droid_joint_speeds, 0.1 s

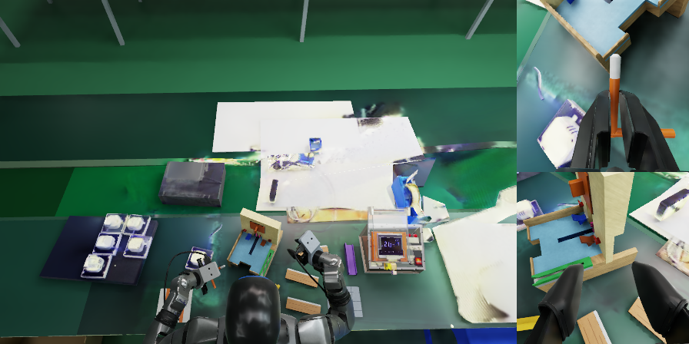R joints -24 -36 -15 -40 13 76 57, 285 -123 178, 58 65 -49, 72 -69 -7, 42. L joints 6 53 2 -32 -4 26 -47, 231 151 97, 49 -54 -68, -87 -39 -31, 7. Camera -97 -6 1178, 57 0 -82, -1 -100 -1

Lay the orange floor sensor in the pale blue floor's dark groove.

[-0.17, 0.36, 0.49, -0.10, -0.09, 0.05, -0.31, 0.56, 0.06, -0.22, 0.19, 0.11, -0.10, -0.31, 0.12, 1.00]
